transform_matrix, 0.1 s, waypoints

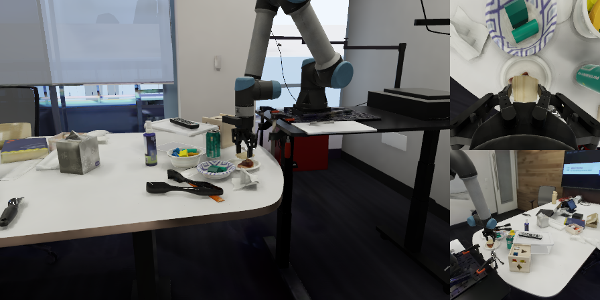R 396 245 64, 0 0 -100, 46 -89 0, 59. Camera 712 1554 478, -17 -94 -29, -98 18 -1
matrix: 0.885 0.465 -0.005 0.396 0.465 -0.885 -0.004 0.245 -0.006 0.001 -1.000 0.064; gripper: 0.059

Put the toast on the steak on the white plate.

matrix: 0.881 0.474 0.001 0.394 0.474 -0.881 -0.005 0.248 -0.002 0.005 -1.000 0.065; gripper: 0.020
